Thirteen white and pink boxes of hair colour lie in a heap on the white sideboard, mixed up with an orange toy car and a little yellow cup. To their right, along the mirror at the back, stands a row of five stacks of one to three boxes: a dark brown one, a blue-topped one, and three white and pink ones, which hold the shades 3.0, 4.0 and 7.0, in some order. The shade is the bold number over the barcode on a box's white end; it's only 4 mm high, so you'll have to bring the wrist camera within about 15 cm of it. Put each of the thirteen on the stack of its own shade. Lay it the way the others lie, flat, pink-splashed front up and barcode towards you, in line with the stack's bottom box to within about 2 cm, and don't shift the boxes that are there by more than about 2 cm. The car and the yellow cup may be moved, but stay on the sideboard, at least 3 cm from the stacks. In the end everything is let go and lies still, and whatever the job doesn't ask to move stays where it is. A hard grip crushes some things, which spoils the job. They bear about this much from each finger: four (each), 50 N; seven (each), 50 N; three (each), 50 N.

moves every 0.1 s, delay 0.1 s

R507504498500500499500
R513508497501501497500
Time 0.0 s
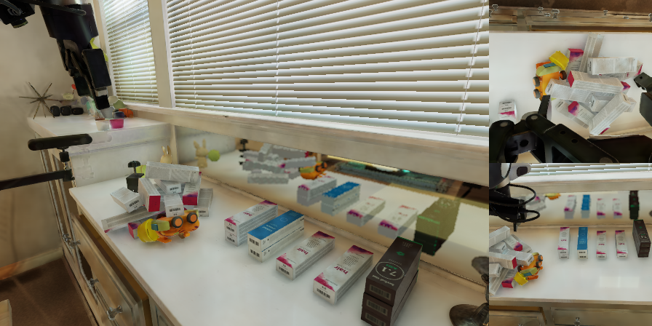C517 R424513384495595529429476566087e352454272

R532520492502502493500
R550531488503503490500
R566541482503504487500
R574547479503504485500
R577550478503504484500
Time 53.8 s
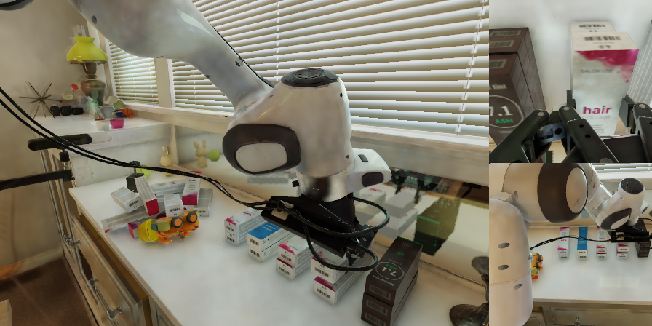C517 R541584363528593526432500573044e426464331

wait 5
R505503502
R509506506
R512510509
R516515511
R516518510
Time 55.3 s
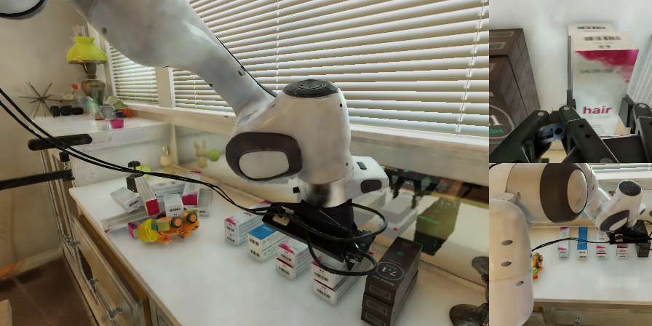C517 R541588365527593525431501572044e428466333

R512506505501502500516
R512506505501502500516
R510507504501501500516
R507506503501501500510
R503501500
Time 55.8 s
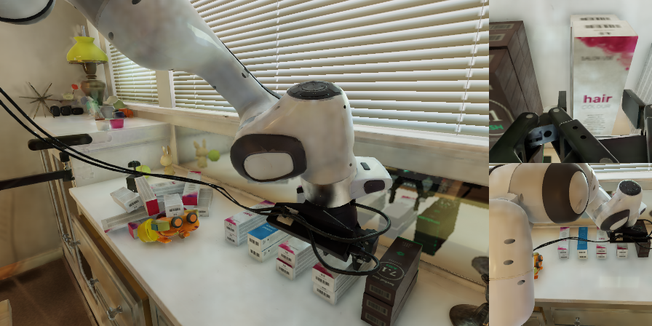C517 R544589366527593525432500573060e429467334

R499494498
R493480495
R488468492
R471454496500502502500
R453445500500504503500
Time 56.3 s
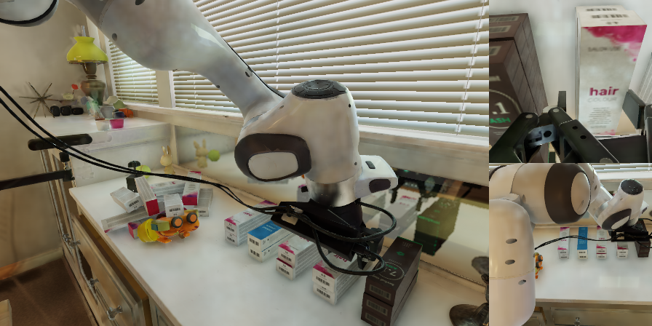C517 R546585366530592525433501574059e427466333

R430448513500509506500
R413456524500513508500
R407470528501516509500
R408481528501518509500
R416489523501520508500
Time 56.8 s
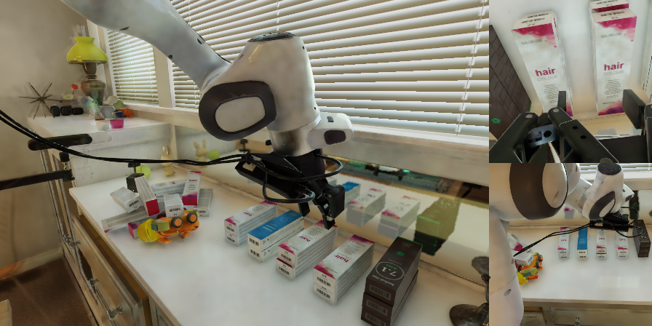C517 R527569377528594521447497585059e412455330

R424492519500520507500
R430494517500521506500
R434494517501521505500
R436494517501522505500
R436494516501523506500
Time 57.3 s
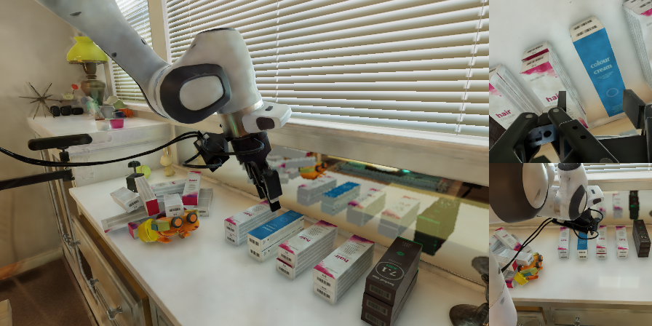C517 R506567390528595513473495596059e402450326

R435494516501524506500
R435495516500525507500
R433494517499526506500
R432494518499528506500
R430494520499530505500
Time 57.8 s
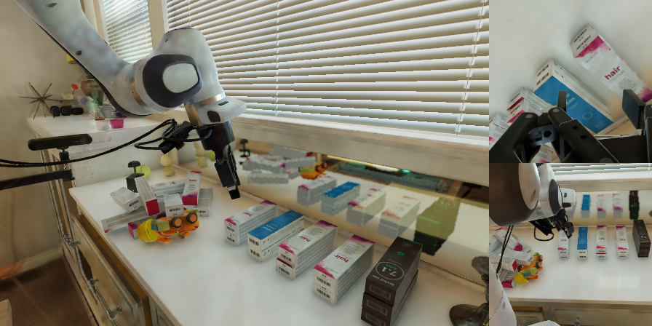C517 R486565402527596506506492599059e396448324

R429493522498531504500
R428491524498533503500
R428489527497535502500
R428489529497535500500
R428489530496535499500
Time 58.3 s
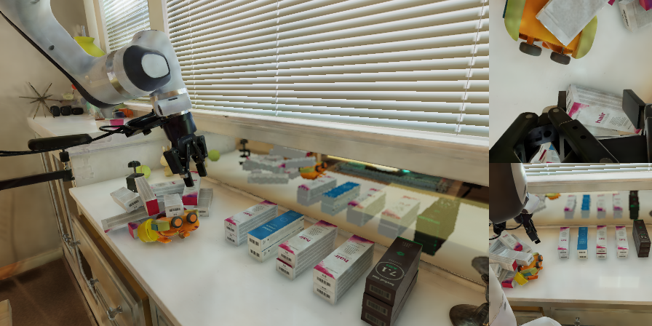C517 R460562417523597498547491588059e391447326

R430490531495534498500
R432492533495533497500
R432494536495530497500
R432495538495527497500
R438495534495522498500
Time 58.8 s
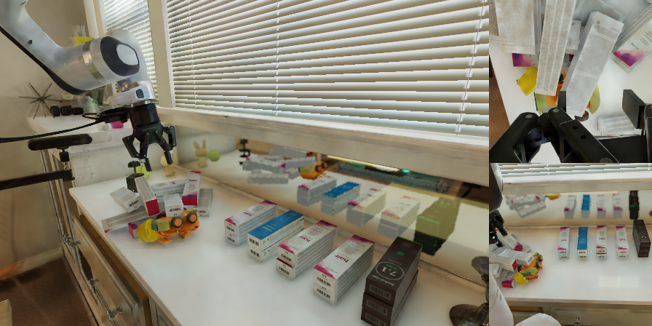C517 R432558434522597488577490563059e386449333

R446495530495518498500
R462496520495512498500
R474497511496508499500
R487498502496505500500
R495497495496504500500
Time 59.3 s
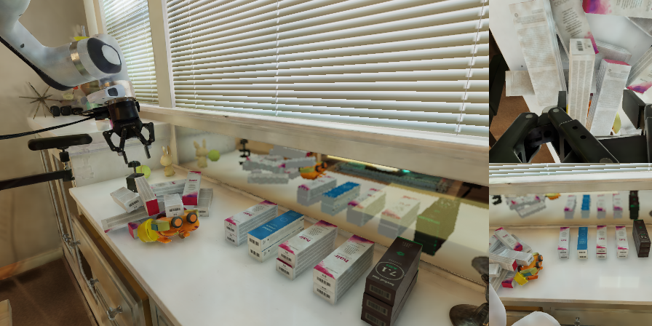C517 R417558445522596484585489551059e382453342

R499497491496503500500
R499497490497502500500
R499497489497501500500
R498497489497501500500
R499497490
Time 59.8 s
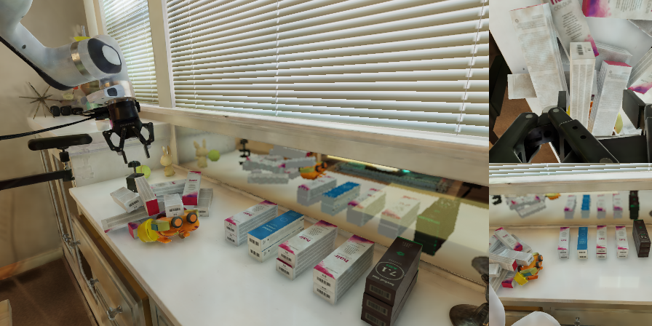C517 R416558445522596482586490550059e382454344

R499497493
R498497495
R498497497
R498498498
R499498498
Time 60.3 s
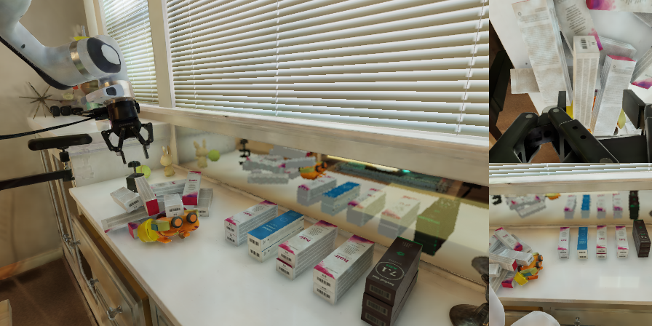C517 R416557443522596480586490549059e381454344

R500499498
hold
R500501498
R499502498
R499502498
hold
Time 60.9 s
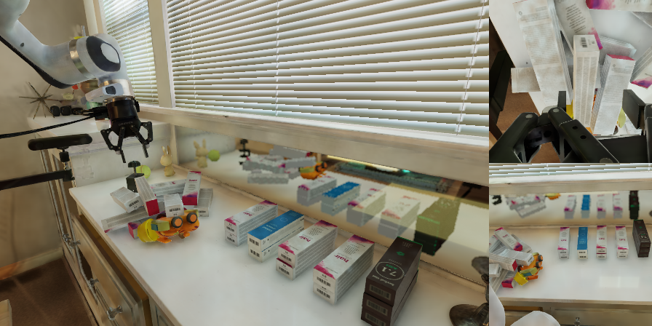C517 R416557443522596480587491549059e381454343

hold
hold
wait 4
R502508501
R504515500
R508532497
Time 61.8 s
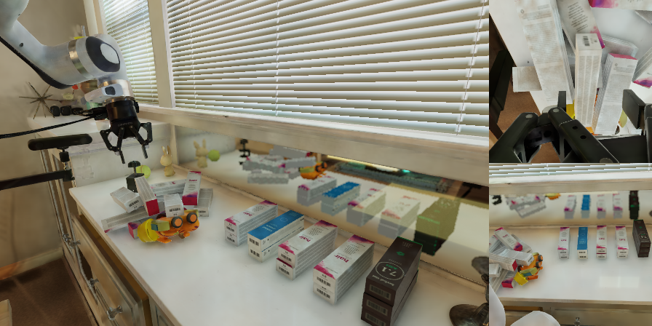C517 R416558442522596480586491549059e381454343

R512546495
R514550495
R515548495
R513537498
R511527501
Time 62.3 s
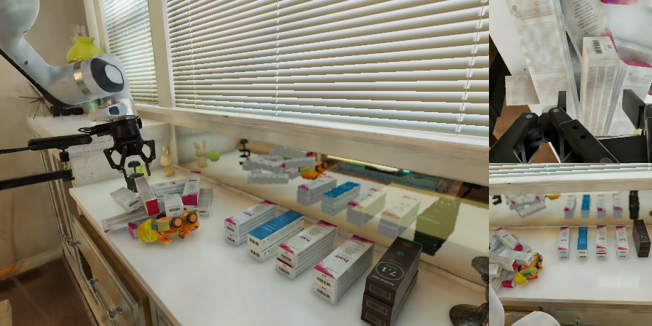C517 R418572439521596480586491549059e382455345

R508515503
R507508505
R506505505
R506505505
R506505505500500500460
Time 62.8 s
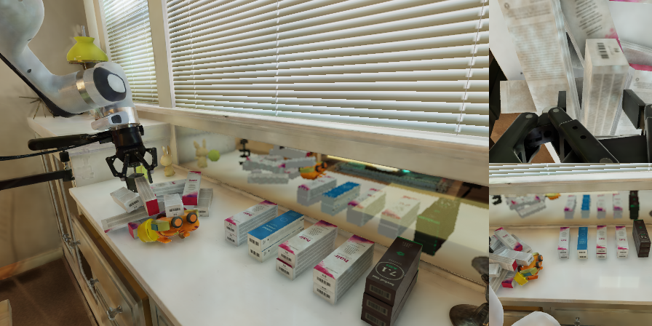C517 R419575438521596480586491549059e382456346

R506505505500500500460
R505504504500500500460
R504504504500500500460
R502502504499500500464e496504506
R500501504499500500470e496503505
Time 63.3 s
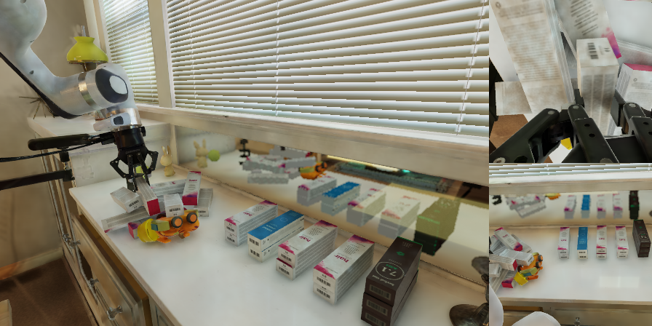C517 R420576438521596480587491549030e382456347

R500501504499499500470
R500501503499499500470
hold
hold
hold
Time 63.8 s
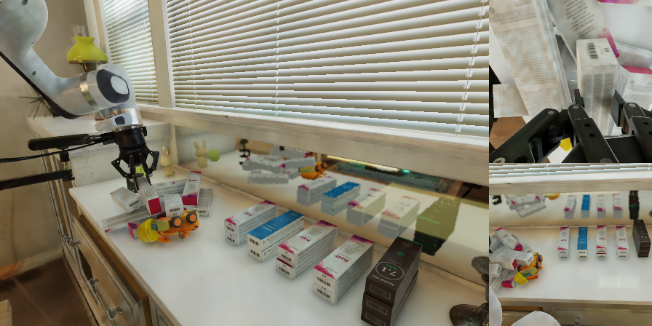C517 R420576440521596480587491549030e382457348

hold
R499500498
R499499498
R499500498
R499500498
R498494498
R498489498
R499473497
R500458496
R508439484501495508490
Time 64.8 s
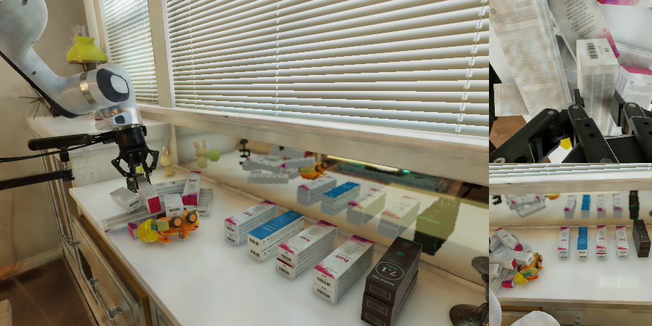C517 R420575440521596479587491549030e382456347

R516426472502490517490
R524429458503486525490
R530438449505484531490
R531453445507482533490
R528466444509480534490
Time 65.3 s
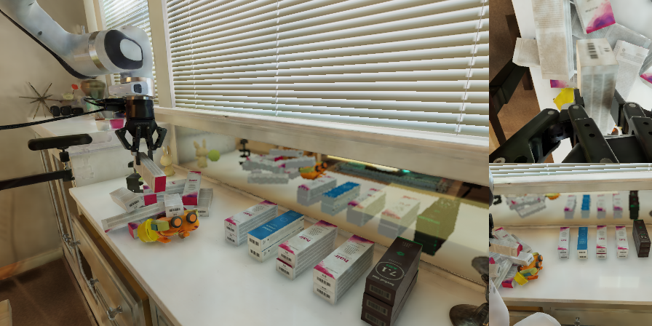C517 R427554432499598483578512561030e387451337

R524477445511479534490
R521482447512479534490
R521487448515480534490
R523488449516480534490
R527493450519481535490
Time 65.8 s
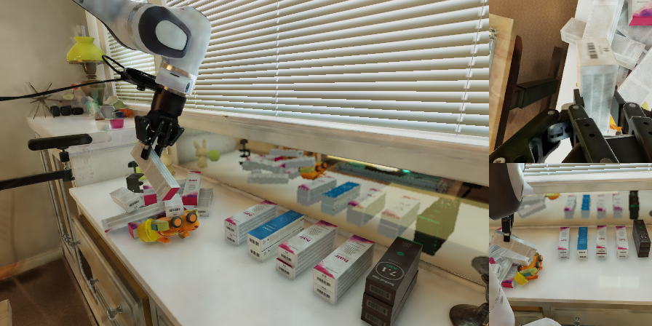C517 R437546411453588493545531584030e396450330

R531497451520482535490
R535505451521483535490
R538511450522484535490
R541522448522486533490
R543529447522488532490
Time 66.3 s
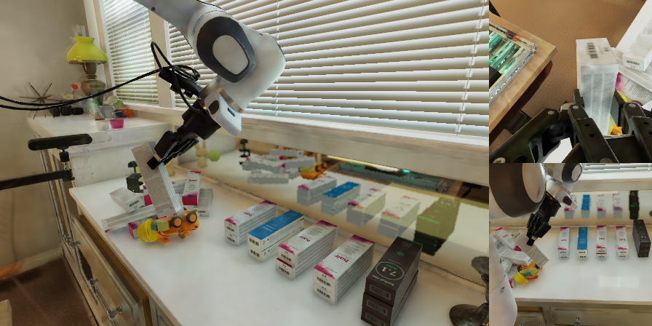C517 R448547391419559502514515598030e411458336

R537538454517491525490
R531543463512493519490
R520535479506495511490
R511524490501496506490
R506508497499497502490
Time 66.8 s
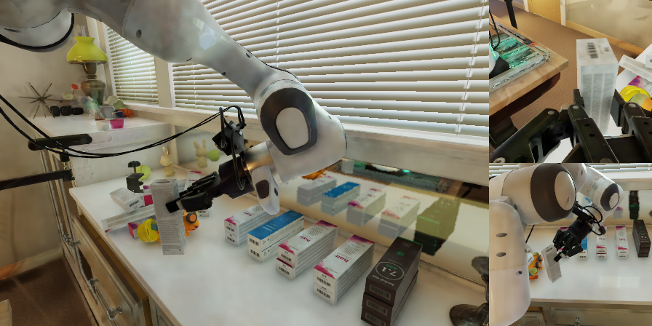C517 R458564377408538505505498600030e429474343

R504496499
R503490497
R503489495
R502490494497500501490
R501491493497501501490
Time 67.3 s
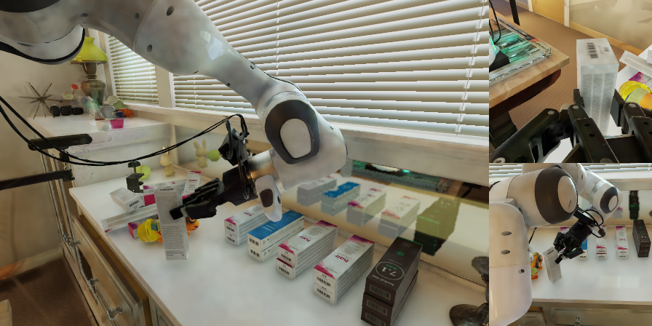C517 R459565379408538504503497600030e431477344

R501493493497501501490
R501495494497501500490
R500496495
R499496497
R498497499
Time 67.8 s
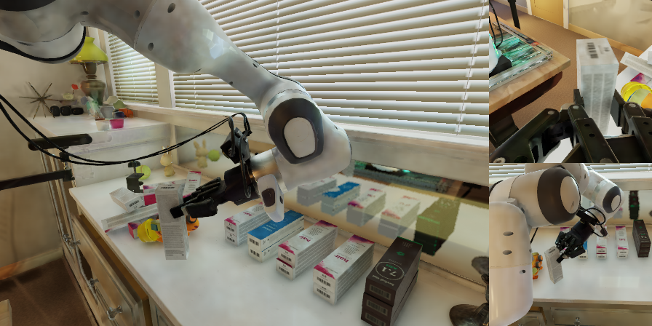C517 R460563377407537504504499600030e432477343

R498498500
R498500500
R498501499
R499502499
R499502499
R499502499
R499502500
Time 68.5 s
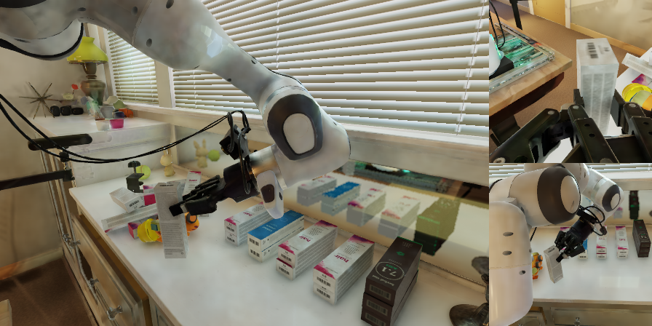C517 R459563377407538503504500600030e432476343

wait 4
R502506501499500500490
R503511501498500501490
R504518501497501501490
R505526501496501502490
R505527501496501502490
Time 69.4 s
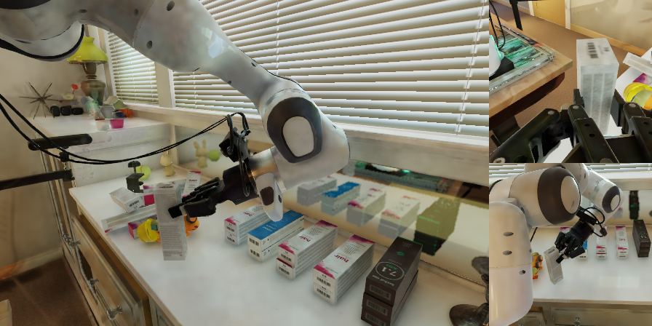C517 R459564377407537503504501600030e432477343

R505524502497501502490
R505517503
R506511504
R507506505
R507505506
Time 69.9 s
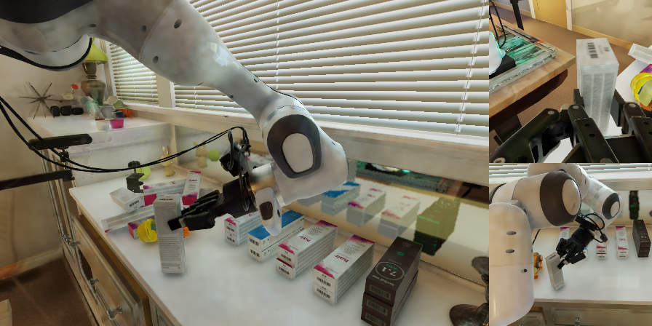C517 R458570376407536502504504600030e434480344

R507505505500500500540
R506505505500501500540
R504504504500501500540
R502503503500501501540
R501502502500500501539
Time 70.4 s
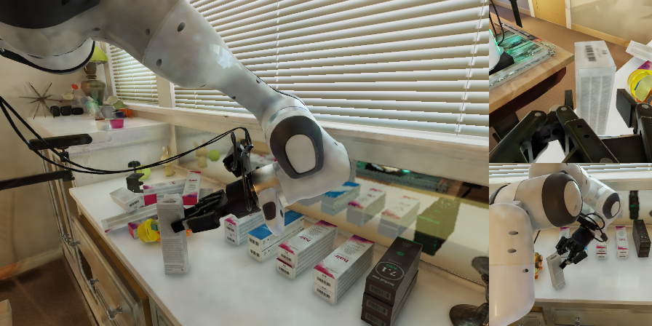C517 R460571377407536503505504600057e434481344

R500500501500500501530
R499499500500500500520
R499497500500500500511
R499497499
R498497499
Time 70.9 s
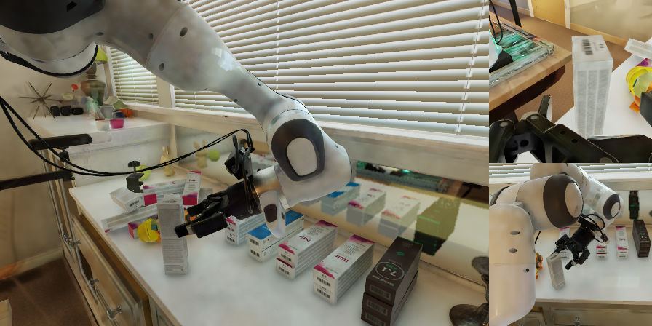C517 R460572377407536503505504600087e435482345

R498497499
R498497499
R498497499
R499498499
R499498499
R499498499
R499498499
R499498499
hold
R498500499
R498500499501497498500
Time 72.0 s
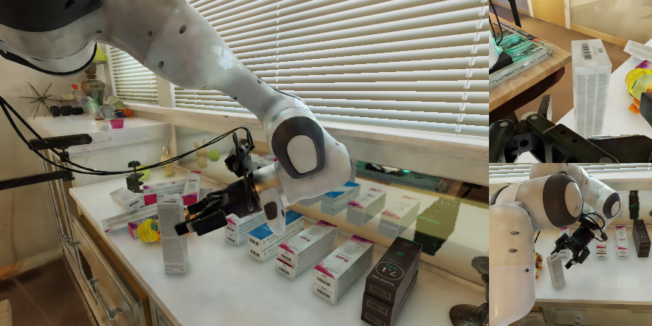C517 R460571377407536503505504600087e435481345

R498500499502494495500
R497500499505485488500
R497500497508475481500
R497505498510466477500
R496508499510459476500
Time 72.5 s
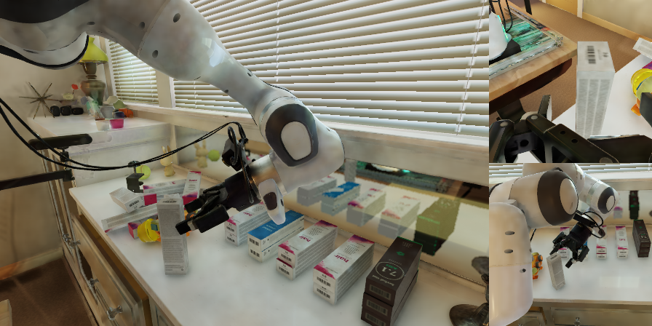C517 R460570377411545493492500600087e431478346

R496511498508455479500
R497514497506452483500
R498516495503450488500
R501516495500450492500
R502515495496450497500
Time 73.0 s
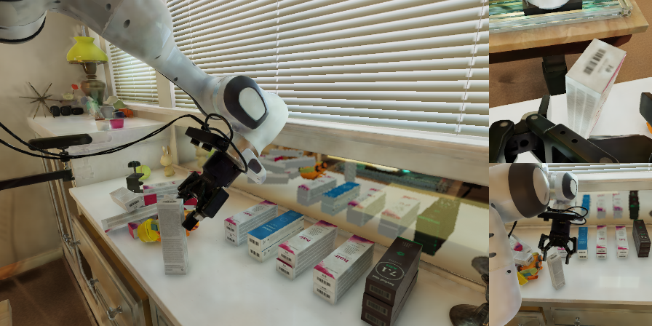C517 R458573376442564449436503577087e416470351

R504513496493450501500
R505511497489451505500
R507511499485453508500
R508511500483459510500
R509511501481465511500
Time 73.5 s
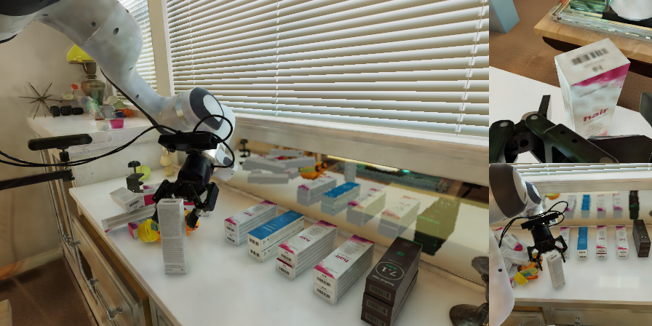C517 R456575375480553418404507528087e408472358

R509509501484474510500
R510506502487482508500
R511503504492489506500
R511501506495493504500
R511500507497495503500
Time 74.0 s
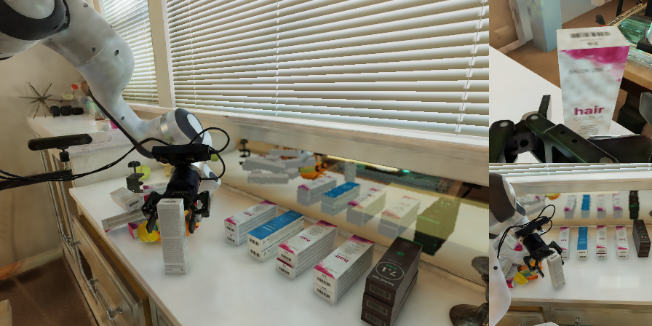C517 R456577373494540408400502507087e404477364

R509501507498496502500
R509502507498496502500
R508502507498496502500
R507503506499497502500
R504503505
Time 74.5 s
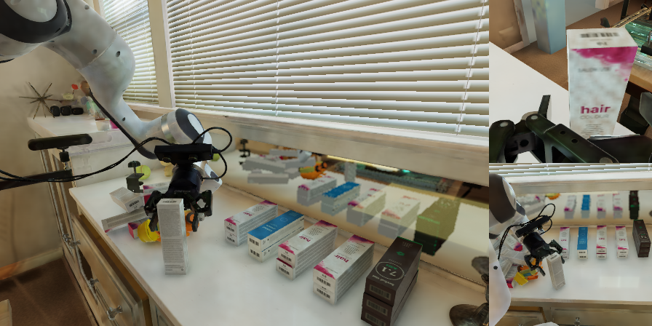C517 R458576374497538408400501504087e405478365

R502502503
hold
hold
hold
hold
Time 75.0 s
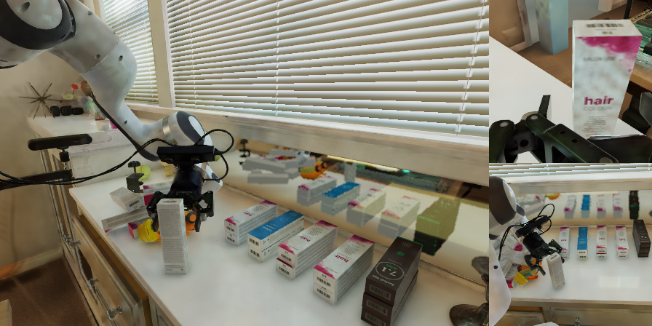C517 R459577376497538407400500503087e405479366

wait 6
R498499497500501500500
R497498495499502501500
R497498495499502501460
R497499496500501501460
R497500498500501501460
